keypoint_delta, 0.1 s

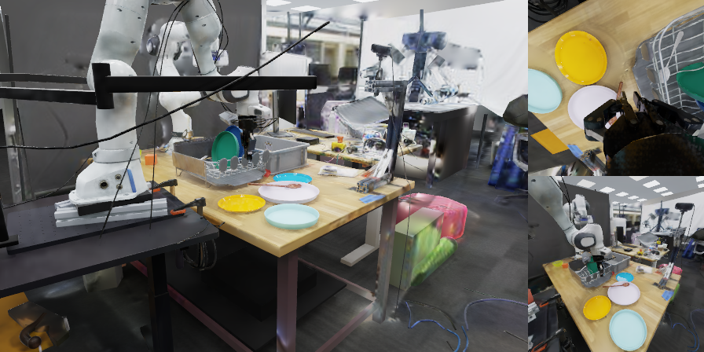R -65 323 1399, -1 100 6, -36 -6 93, 23. Camera 476, 0 28 96, 100 0 0

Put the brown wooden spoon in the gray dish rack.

R550524513497499485501502496
